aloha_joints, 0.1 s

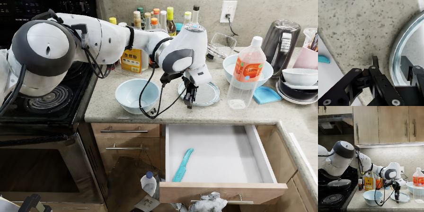R joints 13 68 -50 -70 55 122 52, 738 -251 20, 10 -4 -99, 99 -4 10, 40. Camera 33 -372 655, 68 26 -68, 35 -94 0
[0.221, 1.190, -0.873, -1.215, 0.963, 2.124, 0.913, 0.45]

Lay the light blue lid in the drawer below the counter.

[0.204, 1.214, -0.860, -1.182, 0.978, 2.153, 0.915, 0.00]
